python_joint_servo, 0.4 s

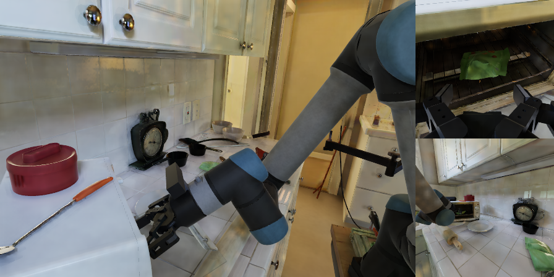R joints -193 -67 128 -205 -71 -13, 636 69 102, 81 14 -57, 16 -99 0, 85. Camera 511 505 469, -3 -95 -31, -100 1 6
arm.servo_j([-3.373, -1.162, 2.236, -3.574, -1.247, -0.231])
arm.gripper.move(0.085)

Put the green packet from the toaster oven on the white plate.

arm.servo_j([-3.341, -1.111, 2.161, -3.546, -1.282, -0.208])
